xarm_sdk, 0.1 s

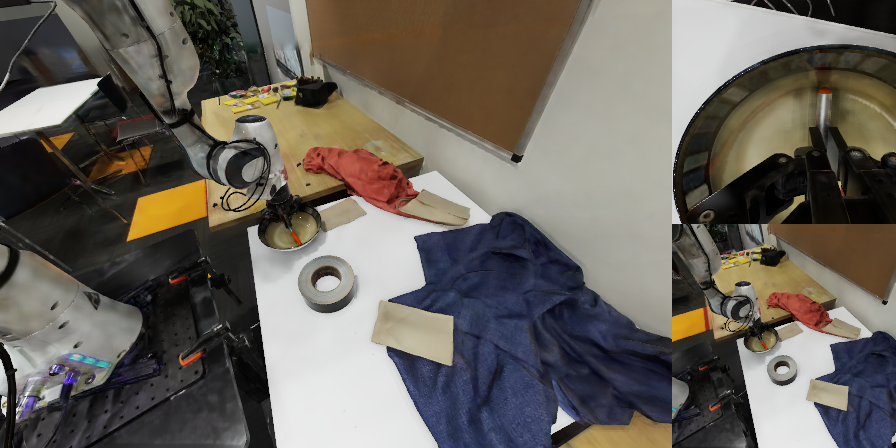R 459 168 41, 0 0 -100, 100 -3 0, 9. Camera 338 -430 603, 31 63 -71, 85 -53 -10
arm.set_servo_cartesian([459.0, 168.1, 40.8, 179.7, -0.2, 88.4])
arm.set_gripper_position(90)

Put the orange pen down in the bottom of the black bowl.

arm.set_servo_cartesian([458.6, 168.1, 40.9, 179.9, -0.2, 88.4])
arm.set_gripper_position(38)
